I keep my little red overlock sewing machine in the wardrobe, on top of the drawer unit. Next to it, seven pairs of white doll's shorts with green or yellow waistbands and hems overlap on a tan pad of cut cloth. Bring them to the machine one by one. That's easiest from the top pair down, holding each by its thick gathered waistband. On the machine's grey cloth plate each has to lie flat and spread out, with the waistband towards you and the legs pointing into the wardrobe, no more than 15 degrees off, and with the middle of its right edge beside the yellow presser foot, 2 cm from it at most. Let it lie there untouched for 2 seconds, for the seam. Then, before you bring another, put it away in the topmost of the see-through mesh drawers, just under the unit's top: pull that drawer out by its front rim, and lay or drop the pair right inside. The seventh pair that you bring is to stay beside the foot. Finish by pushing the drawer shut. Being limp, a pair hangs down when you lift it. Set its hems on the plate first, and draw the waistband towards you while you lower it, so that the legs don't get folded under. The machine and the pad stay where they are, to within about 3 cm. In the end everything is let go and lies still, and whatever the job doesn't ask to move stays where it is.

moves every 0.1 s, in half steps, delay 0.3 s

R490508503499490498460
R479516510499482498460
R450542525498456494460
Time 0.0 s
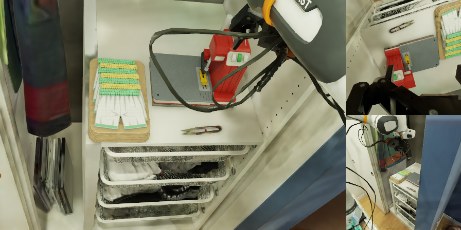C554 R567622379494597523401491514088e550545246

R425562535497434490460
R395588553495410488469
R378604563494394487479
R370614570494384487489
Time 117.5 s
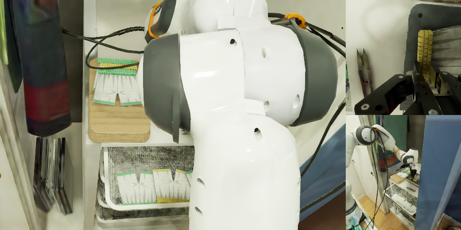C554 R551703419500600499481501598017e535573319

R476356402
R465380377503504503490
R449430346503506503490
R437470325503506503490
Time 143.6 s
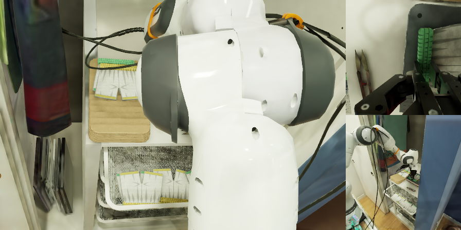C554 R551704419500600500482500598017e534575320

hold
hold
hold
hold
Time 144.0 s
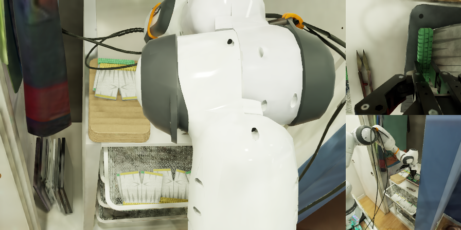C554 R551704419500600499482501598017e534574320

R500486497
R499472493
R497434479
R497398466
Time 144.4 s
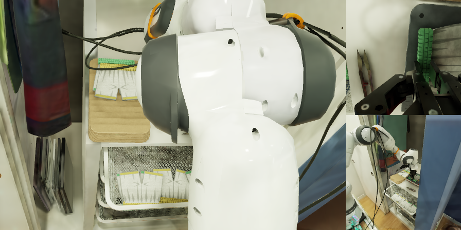C554 R551704418500600499482501598017e534574319

R496362446
R493338430
R497360395503502503490
R502390364
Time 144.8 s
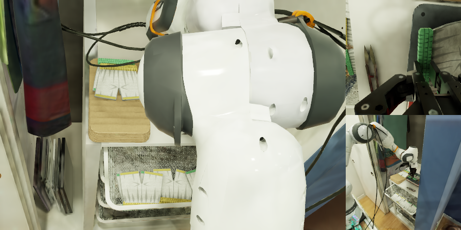C554 R552693416502600499482501598017e536567313

R507442330501504504490
R510480309501504504490
R512502308504504505490
R510512315507504505490
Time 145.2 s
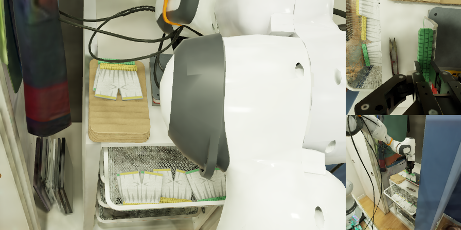C554 R553676404502600499483502599017e540556298

R504538351508504506490
R501562388511504506490
R501604443512502505490
R505640488510502502490
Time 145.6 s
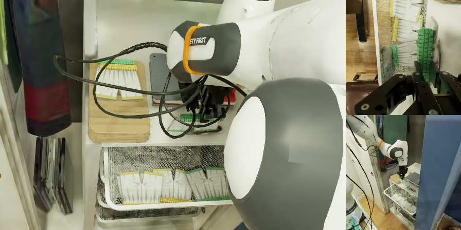C554 R557678372502600495486505599017e549547278

R508658519507502499490
R514670538
R519656547502498493490
R520640548502496493490
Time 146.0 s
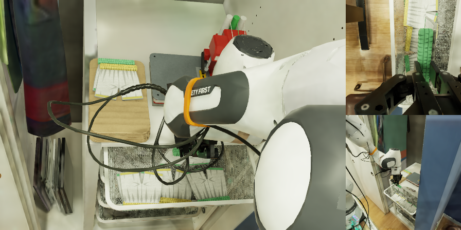C554 R554694361497600499488501599017e550548278

R522604550502496493490
R522574550505498496490
R519542547506498498490
R515522542507500499490
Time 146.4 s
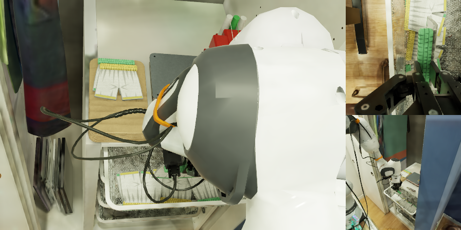C554 R554714361499600497487502599017e541554296

R514510538506500500490
R512506535506500500490
R512506532
R512508532
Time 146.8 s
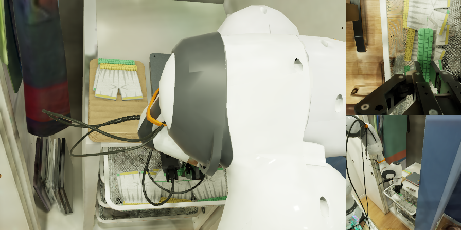C554 R555718363500600497487503599017e539558303

R511508528
R508510519
R505508509
R500506503
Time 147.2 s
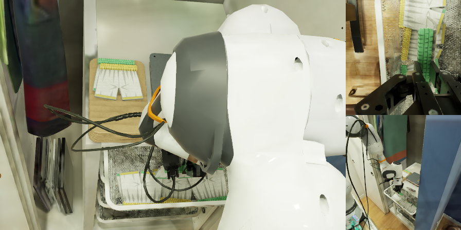C554 R556718366500600499487501599017e539559304

hold
hold
R499496498
R499494498
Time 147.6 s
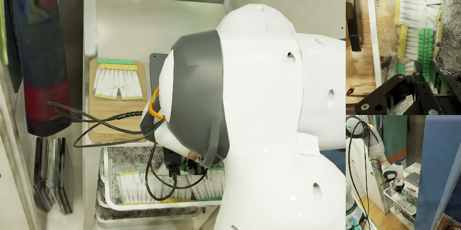C554 R557719367500600499487501599017e539560306

R499494498
R499494498
R499494498
R499494498
R499494498
R499494498500500500516
R500494497500500500516
R500496497500500500516
R500496494500500500507
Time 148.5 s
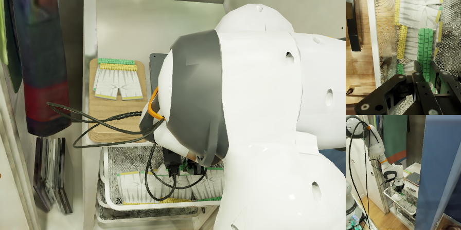C554 R556719367500600500487500599017e539560306

R496490495500490500500
R492482494500480500500
R480454496500452500500
R470430496497426500500
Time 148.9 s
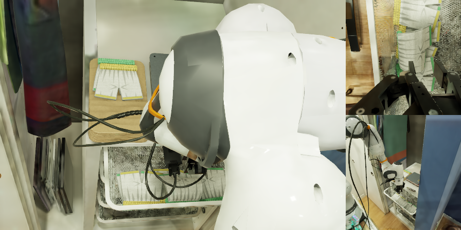C554 R556719368500600500487500599033e539560305

R459410496497406500500
R452396496498396501500
R452408499498404501500
R457424500498414501500
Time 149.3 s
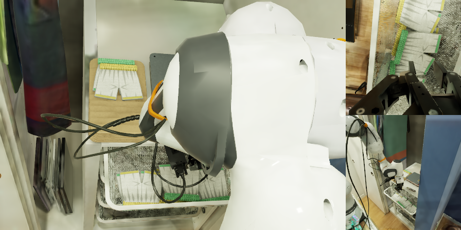C554 R553712369501600500458500591033e540556299

R464446504497418500500
R465464509497416500500
R459474522497400497500
R452478536497386497500
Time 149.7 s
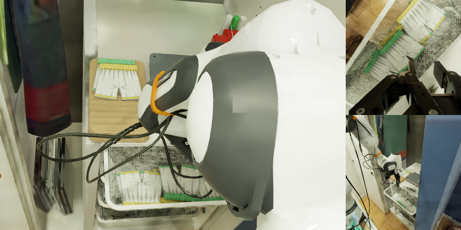C554 R547700371499600501425499567033e543551290

R445482553499374496500
R443484562499368496500
R444492570499366496500
R446500575498364494500
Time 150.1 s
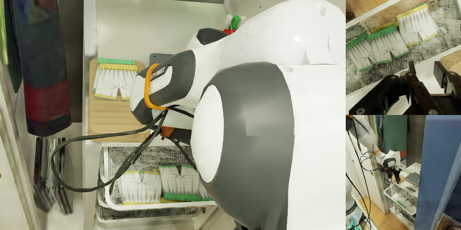C554 R538694374498600501401498514033e543550287

R455508576496372493500
R457514576496380493500
R468518570496398495500
R474520562496414495500
